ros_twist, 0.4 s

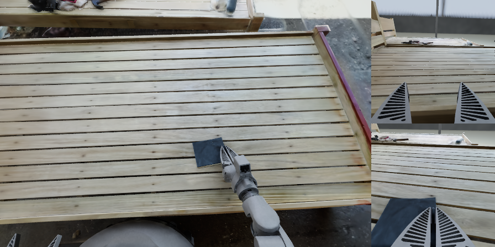R 645 -390 28, 78 14 -62, 18 -98 1, 8. L 341 243 161, 93 -3 -36, -3 -100 2, 119. Camera 477 -211 790, 36 -1 -93, -1 -100 1

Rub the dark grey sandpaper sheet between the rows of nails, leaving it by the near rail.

right_twist: {linear: {x: -0.035, y: 0.142, z: 0.000}, angular: {x: -0.02, y: -0.01, z: 0.08}}
right_gripper: {position: 0.000}
left_twist: {linear: {x: 0.000, y: 0.000, z: 0.000}, angular: {x: 0.00, y: 0.00, z: 0.00}}
left_gripper: {position: 0.119}
